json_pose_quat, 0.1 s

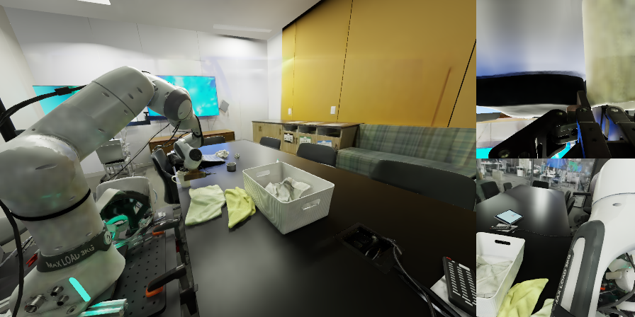R 313 656 111, -12 83 -55, -99 -9 8, 11. Camera 266 -441 509, 36 88 -30, 92 -39 -6
{"arm": {"position": [0.313, 0.656, 0.111], "rotation": [0.296, -0.637, 0.606, 0.374], "gripper": 0.011}}

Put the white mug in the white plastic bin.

{"arm": {"position": [0.311, 0.654, 0.111], "rotation": [0.296, -0.637, 0.607, 0.374], "gripper": 0.000}}
